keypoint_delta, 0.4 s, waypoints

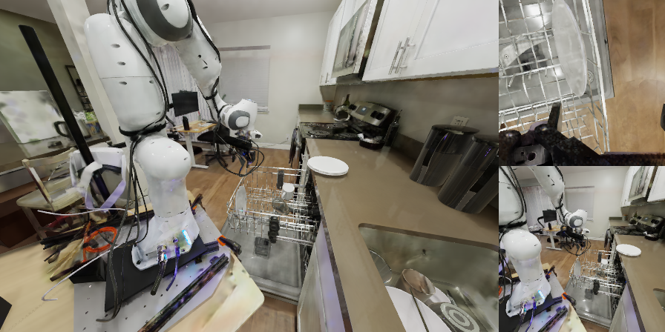R -53 389 797, -16 98 7, -89 -18 41, 84. Camera 405, 0 45 89, 100 0 0

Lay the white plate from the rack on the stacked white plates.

R479572485503500512490499475
